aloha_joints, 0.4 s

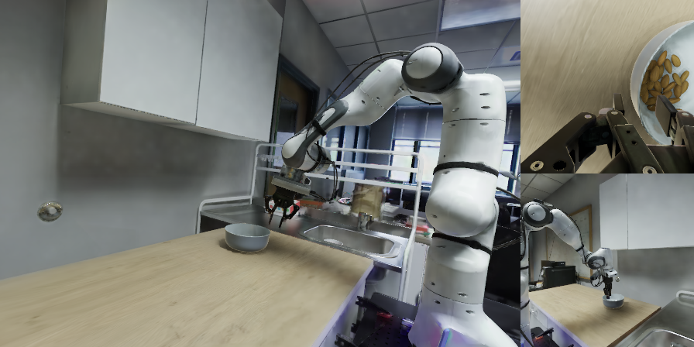R joints -15 2 2 -136 14 145 40, 533 -103 268, 20 9 -98, 88 43 22, 37. Camera 84 736 496, 54 -84 -5, -83 -54 10
[-0.264, 0.028, 0.037, -2.366, 0.240, 2.539, 0.695, 0.42]

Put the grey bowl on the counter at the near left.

[-0.253, 0.135, 0.041, -2.338, 0.258, 2.613, 0.679, 0.43]
